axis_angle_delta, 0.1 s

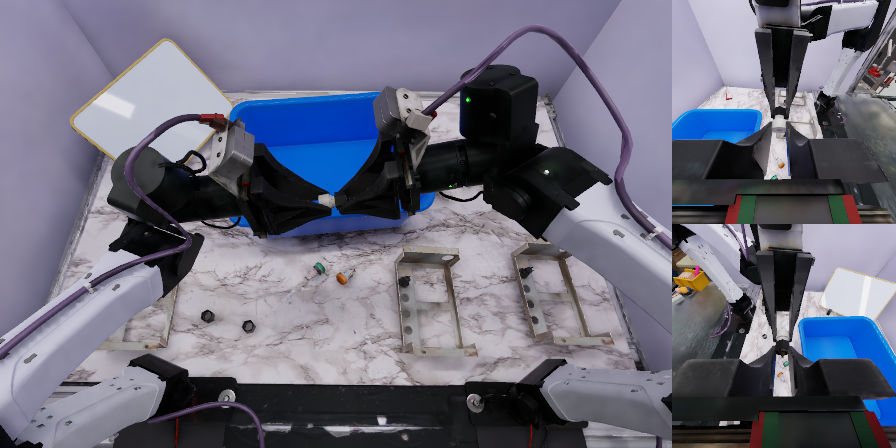R 233 15 303, -8 97 -21, 100 9 2, 20. L 230 54 298, 9 -99 11, -100 -8 5, 22. Camera -24 32 715, 47 0 -89, 1 -100 1

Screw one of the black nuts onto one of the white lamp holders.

right position: -0.1 -0.1 0.9; rotation: -0.07 0.98 -0.18 29.7; gripper: 0.0
left position: 0.0 -0.2 0.8; rotation: 0.10 -0.98 0.16 28.3; gripper: 0.0
